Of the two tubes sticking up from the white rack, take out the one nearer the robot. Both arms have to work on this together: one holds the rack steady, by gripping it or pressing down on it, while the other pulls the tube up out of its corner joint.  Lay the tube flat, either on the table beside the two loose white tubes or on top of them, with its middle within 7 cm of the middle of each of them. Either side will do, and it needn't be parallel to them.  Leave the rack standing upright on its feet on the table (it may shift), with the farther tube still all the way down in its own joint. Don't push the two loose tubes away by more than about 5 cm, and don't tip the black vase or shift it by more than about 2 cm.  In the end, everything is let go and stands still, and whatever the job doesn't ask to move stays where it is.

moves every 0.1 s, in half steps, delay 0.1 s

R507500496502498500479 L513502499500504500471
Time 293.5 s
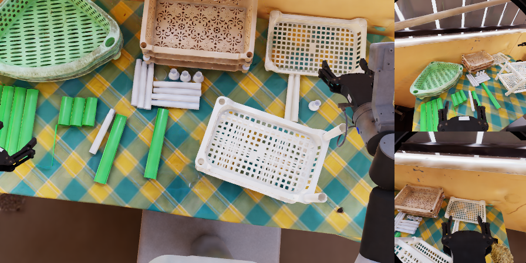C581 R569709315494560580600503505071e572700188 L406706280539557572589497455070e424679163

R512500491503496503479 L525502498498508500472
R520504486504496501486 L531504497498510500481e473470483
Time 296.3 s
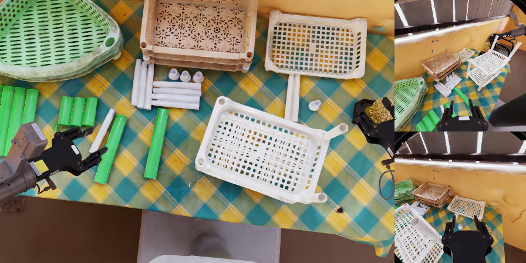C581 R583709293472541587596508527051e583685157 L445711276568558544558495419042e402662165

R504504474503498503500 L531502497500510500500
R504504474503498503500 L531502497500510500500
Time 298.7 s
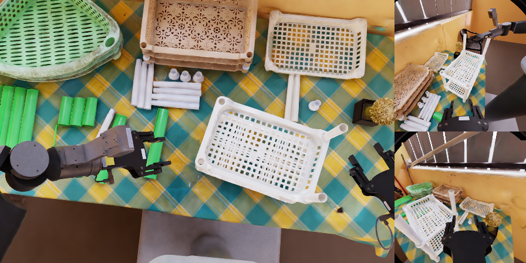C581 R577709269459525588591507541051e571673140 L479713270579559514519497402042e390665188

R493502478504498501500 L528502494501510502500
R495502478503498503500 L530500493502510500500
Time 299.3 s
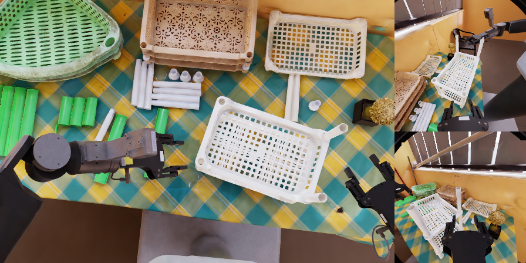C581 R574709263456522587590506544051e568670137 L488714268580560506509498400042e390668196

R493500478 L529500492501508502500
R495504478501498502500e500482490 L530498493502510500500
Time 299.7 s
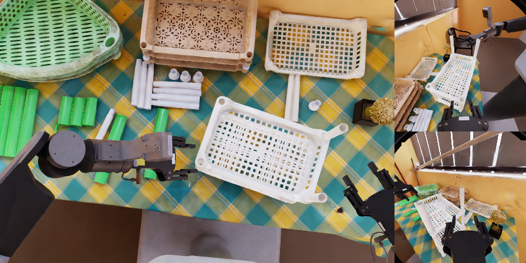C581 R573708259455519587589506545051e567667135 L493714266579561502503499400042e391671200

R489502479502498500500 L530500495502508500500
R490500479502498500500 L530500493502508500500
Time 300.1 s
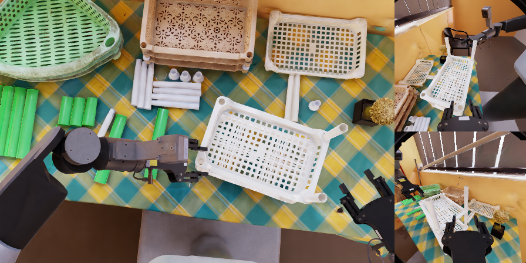C581 R571708255453517587588505547051e566665134 L499715265579562498497499400042e393674205

R490502479504498501500e506484491 L529498490500508500500
R490502479502498500500e508480492 L530500493502506500500
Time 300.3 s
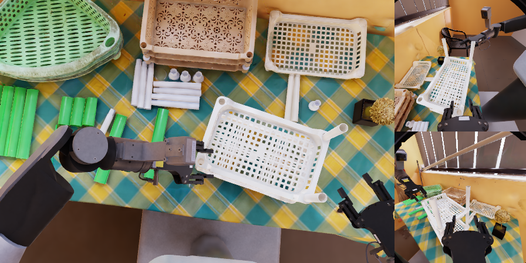C581 R570708253453515587588505547051e566664133 L502714264579562495495499400042e395676206

R489504477501496502500 L530500493502506500500
R491502477 L531498491500508500500
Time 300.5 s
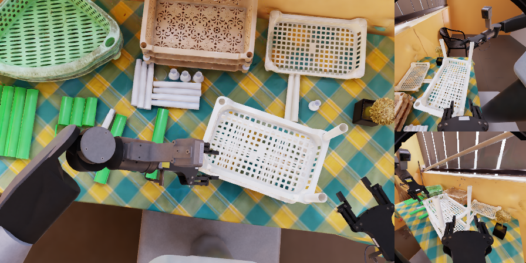C581 R569708251452514586587504548051e566662132 L505715263578562494493500400042e396677208

R492502480502498500500 L529498490500508500500
R490502479504498501500 L529500492502508500500
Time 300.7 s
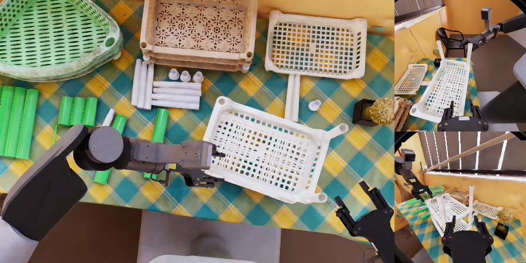C581 R568708249451513586587504549051e566661132 L508715262578562492490500401042e398679210

R490502481503498503500e510484494 L529502490500508500500e510508529
R488502481501498502500e514482493 L531502491500508500500e509506531
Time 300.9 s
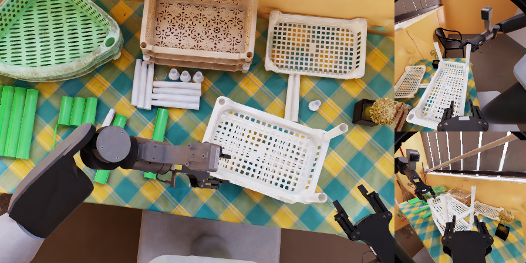C581 R568708248450512586587503550051e566660132 L510715261578562490487500401042e399680212

R487502478502496500500 L529502492501508502500
R489502479504496501500 L529502492501508502500
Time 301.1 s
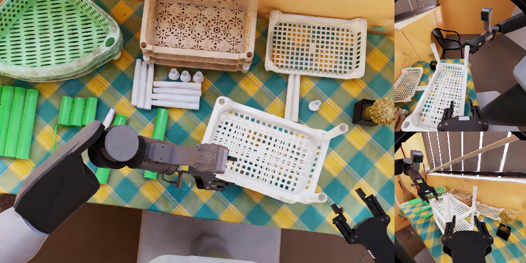C581 R566708246449511585586503551051e567659131 L513715260577563488484500401042e400681215

R490502481504496501500 L529500490500508500500
R490502481 L529500490500508500500
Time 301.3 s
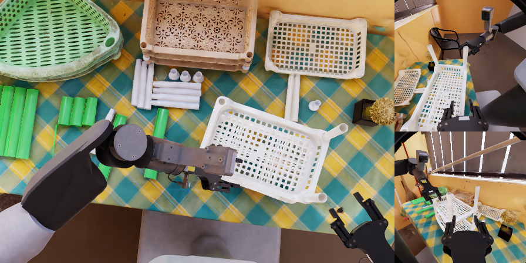C581 R565708244448509585585502552051e567658131 L516715259576563486481500402042e402682218

R490502481501498502500 L527502490500506500500
R493502486e515486497 L518500494
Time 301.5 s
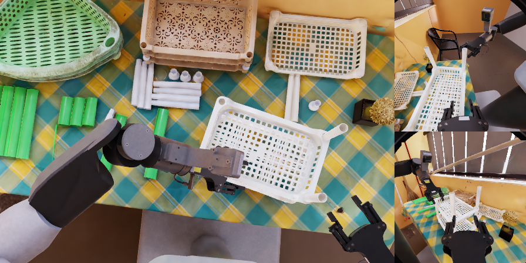C581 R564708242447508584585502553051e566658130 L519715258576563484479500402042e404684219

R494502492501498502500e519490498 L515502495500506500500e503498523
R490502491504496501500 L517506496502506500500e505496530
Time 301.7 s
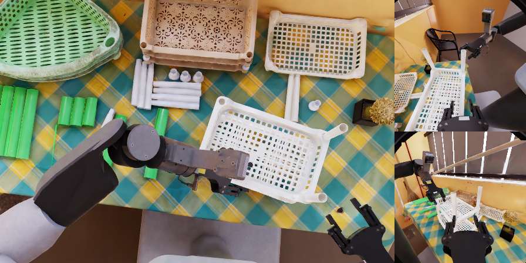C581 R564708241447507584585502553051e567657130 L520715257576563482477500403042e405684221

R490500491 L517506496501506502500
R491500494504498501500 L516504493500506502500
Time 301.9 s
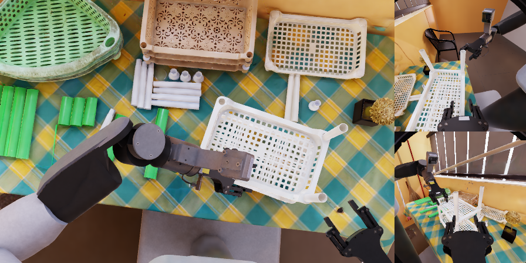C581 R563708240445506584584502555051e568656130 L522716256575563481475500403042e405684223

R491500494 L515504495500506500500
R493500494501498502500e516494500 L514504495500506500500
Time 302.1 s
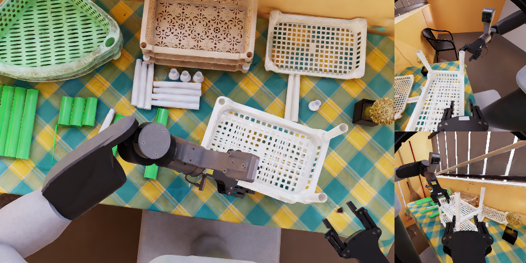C581 R562708240445505583583501555051e568656130 L524716256574564479473500404042e406684225

R493498496501496502500e518494500 L513504497
R491502494 L513502499502504500500
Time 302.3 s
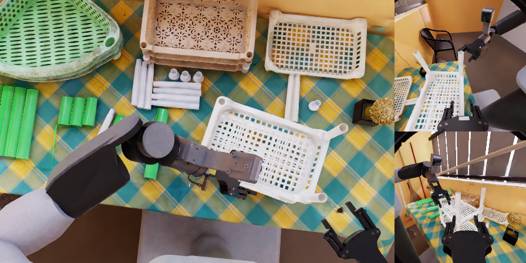C581 R561708239444504583583501556051e569656130 L525717255574564478472499404042e407685226

R493502494502498500500 L511502496e501494521
R495500495 L509502496500504500500e499492520
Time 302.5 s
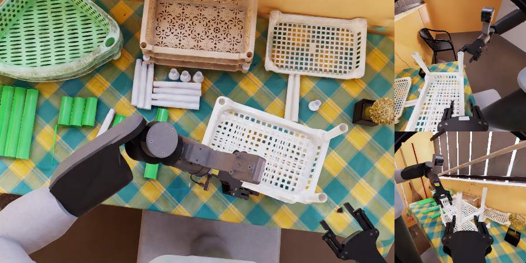C581 R560708239443503582582501557051e570656130 L526717255574564477471500404042e408685227

R497500497 L507504497
R497500497502498500500e516494502 L508502500500504500500
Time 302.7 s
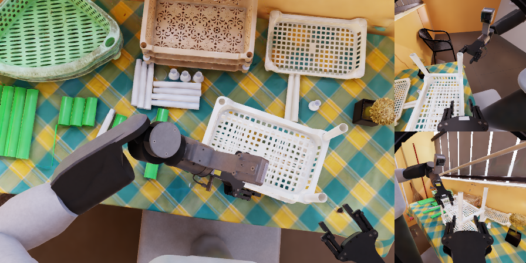C581 R560708238443503582582501557051e570656130 L527717254573564476470500405042e408684229

R495500497e518494500 L509502498
R493502494502498500500 L509502498502504500500
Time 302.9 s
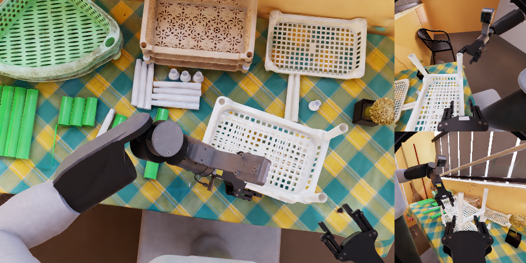C581 R560708238443502582582500557051e571656130 L528717254573564475468500405042e409685230

R495500495 L509502496
R495500495 L509502498
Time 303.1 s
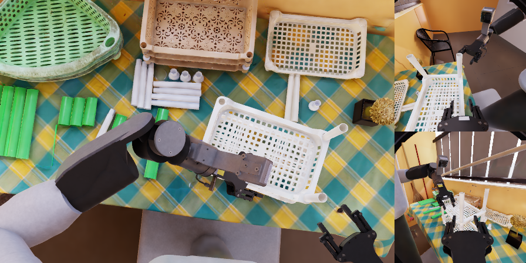C581 R559708238442502582582500558051e572655130 L528718254573564475467500406042e410685230

R495500497501498502500 L509502498500502500500e502494517
R495500497e514496501 L509502498500504500500e501492521
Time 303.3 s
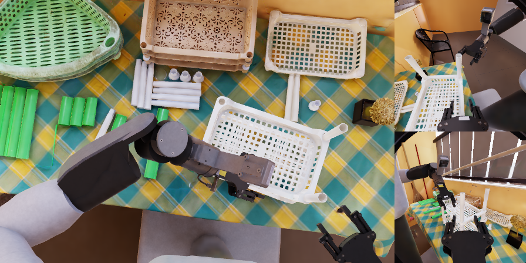C581 R559708238442501581581500558051e572655130 L529718253572564474467500406042e410685231

R497500497 L506504499
R497500497 L504502499
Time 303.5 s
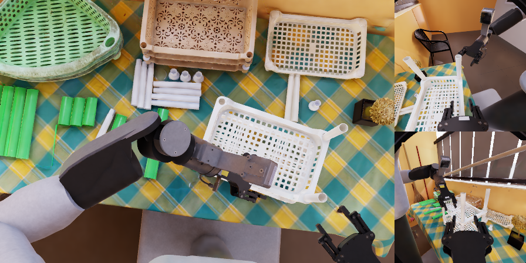C581 R558708237442500581581500558051e573655130 L530718253572564474466500406042e410684233

hold
hold
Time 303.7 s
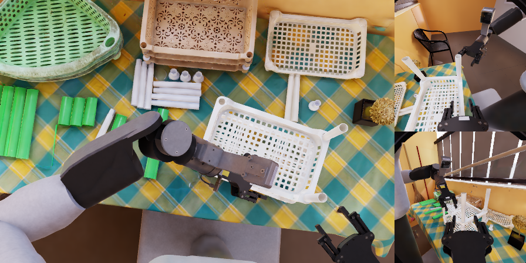C581 R558708237441500581581500559051e573655130 L530718253572564473465500406042e410684233

hold
hold
R492500508500500500489 L511506498
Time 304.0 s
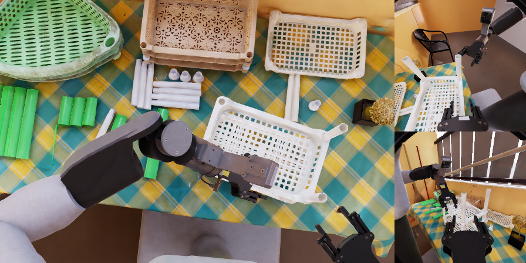C581 R558708237441500581581500559051e573655130 L530718253572564473465500406042e410684233

R485498519502500500489 L517514496
R484496525502500500493 L520518492
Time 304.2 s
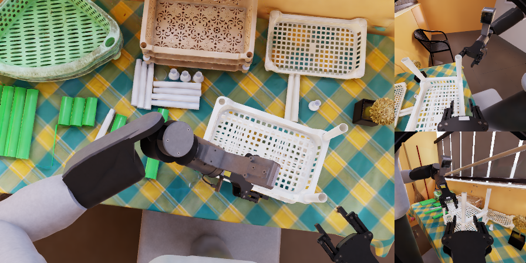C581 R557708238441501581581500559045e573655130 L531719253572564473465500406042e411685233

R486496525 L518516492
R486498523 L516514492
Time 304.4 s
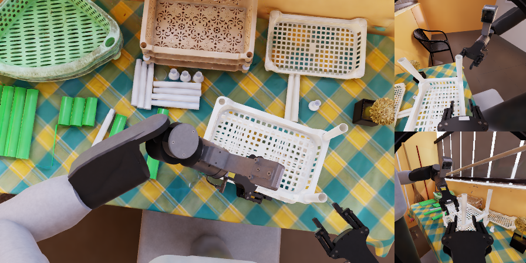C581 R556708240441500581581500559041e572657131 L533720252572564474465500406042e413686233

R492498515 L509510496
R493498513 L507510496
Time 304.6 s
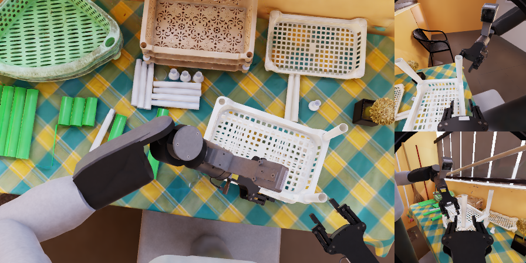C581 R554708242441500581581500559041e572658131 L535722252572564473465500406042e414686233

R491498514 L509510496
R490498516 L512512493
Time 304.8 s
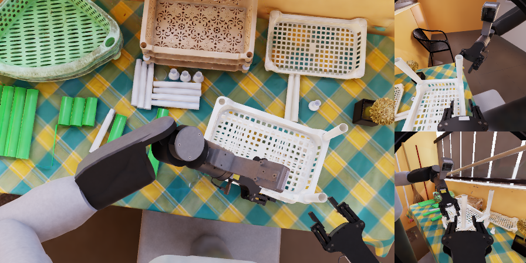C581 R554708243441500581581500559041e571658131 L536722252572564474465500406042e415687233

R490498516 L512510494
R492498515 L510510494
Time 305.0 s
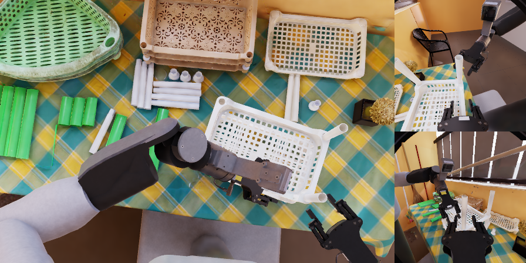C581 R553708244441500581581500559041e571659132 L537723251572564474465500406042e416687233

R493498513 L509510496
R493498513 L507510496
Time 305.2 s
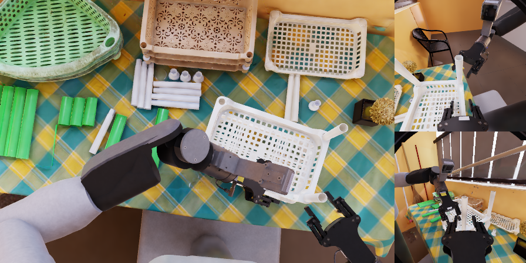C581 R552708245441500581581500559041e571660132 L538724251572564474465500406042e416688233

R493498511 L507506497
R494498509 L505506497
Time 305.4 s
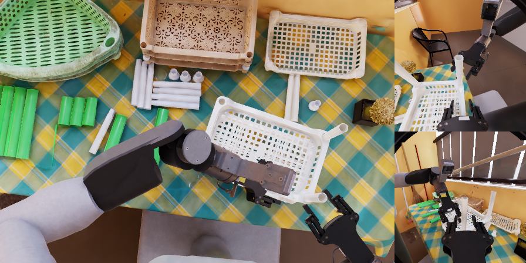C581 R551708246441500581581500559041e570661132 L538725250572564473465500406042e417688233

R496498509 L505506497
R495498511 L507508497
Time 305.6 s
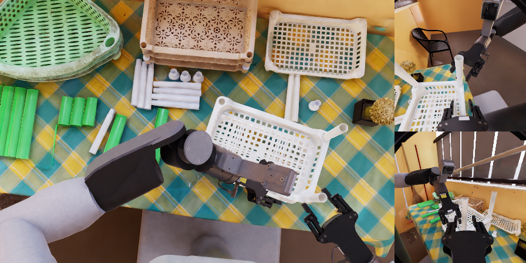C581 R551708247441500581581500559041e570661132 L539725250572564473465500406042e417689233

R493498511 L507508496
R494500509 L505506495
